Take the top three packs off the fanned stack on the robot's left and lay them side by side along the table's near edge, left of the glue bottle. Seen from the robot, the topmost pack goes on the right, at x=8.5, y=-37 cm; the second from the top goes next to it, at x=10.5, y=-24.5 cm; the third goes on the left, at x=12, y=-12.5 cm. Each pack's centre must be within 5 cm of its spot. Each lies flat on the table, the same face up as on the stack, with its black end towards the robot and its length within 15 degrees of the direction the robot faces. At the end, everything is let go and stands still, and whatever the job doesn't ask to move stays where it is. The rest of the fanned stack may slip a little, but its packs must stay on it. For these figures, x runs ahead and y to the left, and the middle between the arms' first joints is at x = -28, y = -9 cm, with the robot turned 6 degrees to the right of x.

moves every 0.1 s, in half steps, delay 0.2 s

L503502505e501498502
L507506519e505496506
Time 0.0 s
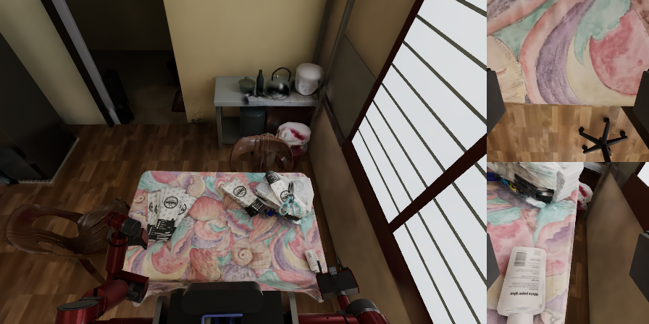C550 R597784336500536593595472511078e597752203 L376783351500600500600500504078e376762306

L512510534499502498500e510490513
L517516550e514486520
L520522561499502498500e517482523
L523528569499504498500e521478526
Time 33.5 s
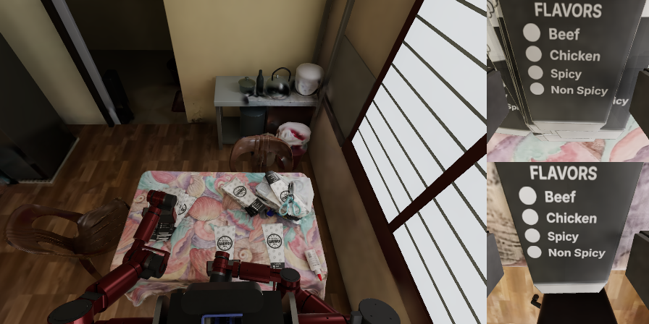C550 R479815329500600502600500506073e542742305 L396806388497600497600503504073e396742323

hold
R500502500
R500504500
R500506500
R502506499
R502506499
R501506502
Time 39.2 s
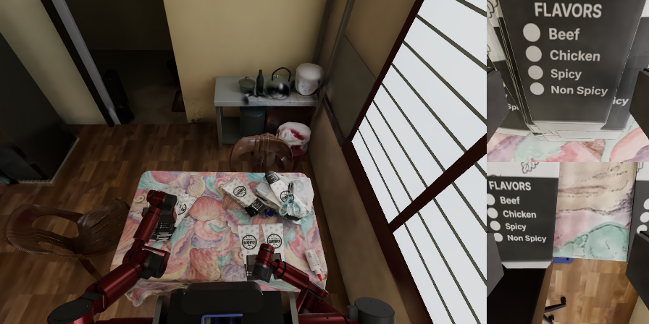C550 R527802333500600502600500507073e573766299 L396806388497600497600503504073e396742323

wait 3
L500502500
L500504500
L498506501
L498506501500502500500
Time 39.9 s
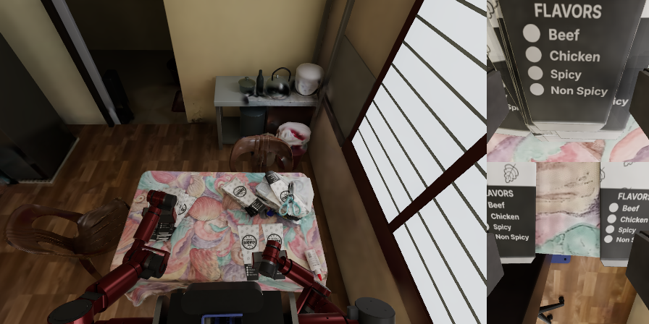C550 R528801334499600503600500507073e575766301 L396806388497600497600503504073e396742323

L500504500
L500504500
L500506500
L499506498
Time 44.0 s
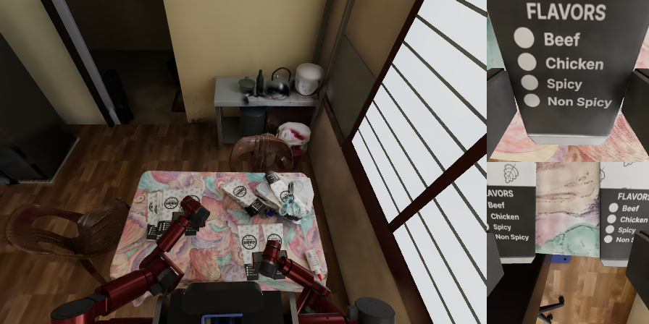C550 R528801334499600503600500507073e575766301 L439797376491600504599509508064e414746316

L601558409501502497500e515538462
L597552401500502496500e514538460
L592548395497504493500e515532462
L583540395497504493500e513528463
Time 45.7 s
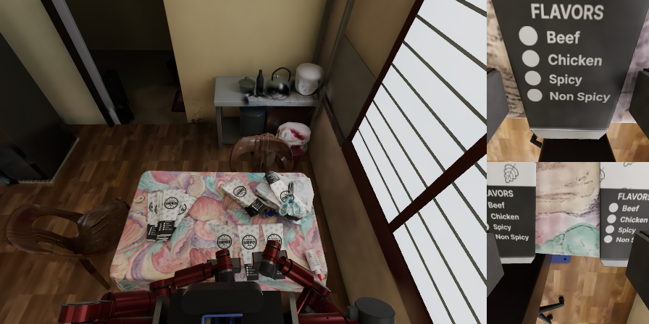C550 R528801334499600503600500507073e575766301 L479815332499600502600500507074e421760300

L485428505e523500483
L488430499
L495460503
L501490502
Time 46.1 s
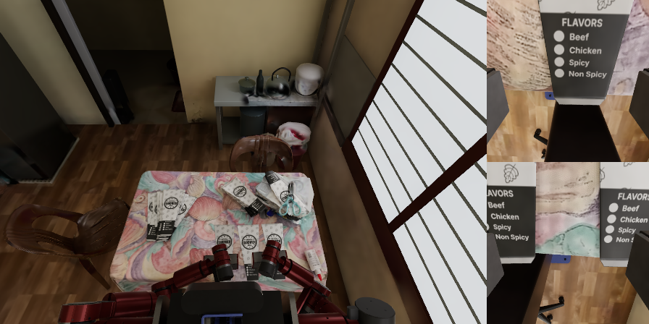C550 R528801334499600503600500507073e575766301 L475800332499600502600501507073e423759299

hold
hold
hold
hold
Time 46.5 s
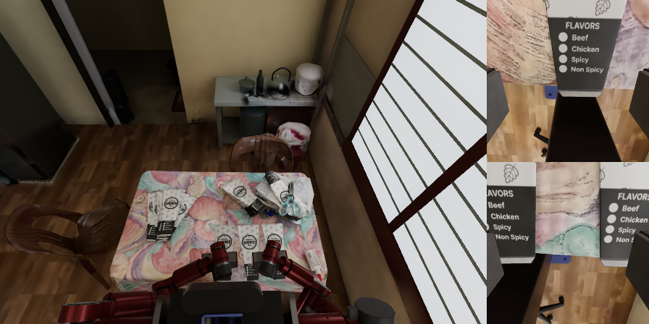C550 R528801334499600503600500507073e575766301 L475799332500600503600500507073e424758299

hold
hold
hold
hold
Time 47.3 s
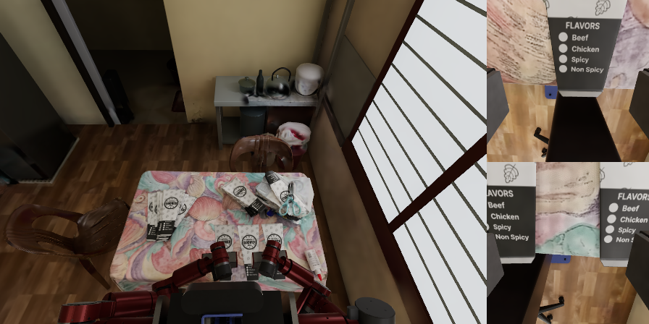C550 R528801334499600503600500507073e575766301 L475799332500600503600500507073e424758300

hold
hold
hold
hold
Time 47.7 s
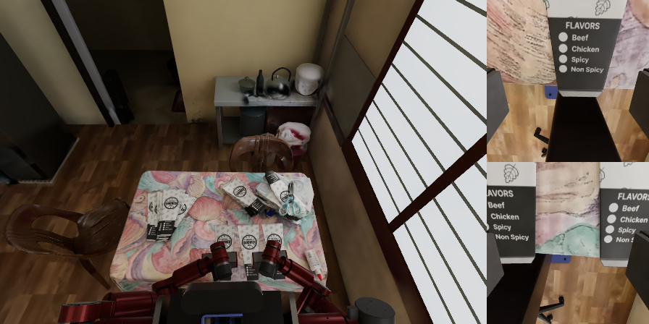C550 R528801334499600503600500507073e575766301 L475799332500600503600500507073e424758300

done
